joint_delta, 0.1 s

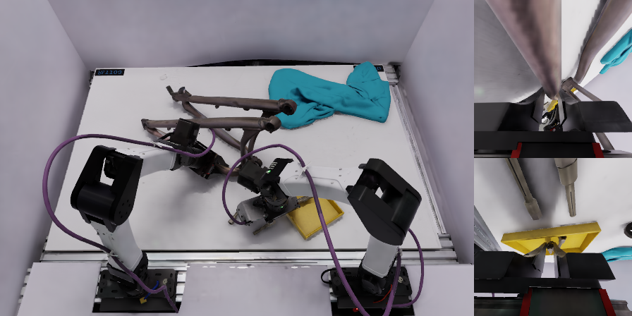R joints 55 102 63 -53 10 -57, 208 -112 35, 12 -14 -98, 92 40 6, 17. L joints -21 103 53 -11 17 -75, 336 89 28, 34 -44 -83, 66 -52 55, 28. Camera -176 24 953, 51 1 -86, 0 -100 -2

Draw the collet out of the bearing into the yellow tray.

R491512484494482499483 L505502508494500502472
